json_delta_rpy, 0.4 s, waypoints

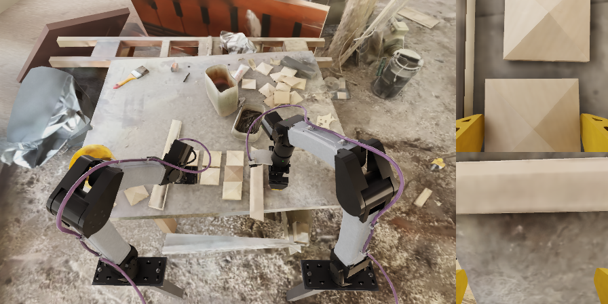R 311 -142 73, -1 6 -100, 100 -6 -2, 93. L 330 190 22, 47 1 -89, -2 -100 -2, 68. Camera -121 -6 843, 56 3 -83, 2 -100 -2

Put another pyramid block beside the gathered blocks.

{"left": {"position": {"x": 3.2, "y": -8.3, "z": 7.1}, "rotation": {"roll": -1.2, "pitch": -1.8, "yaw": -1.5}, "grip": 0.59}}
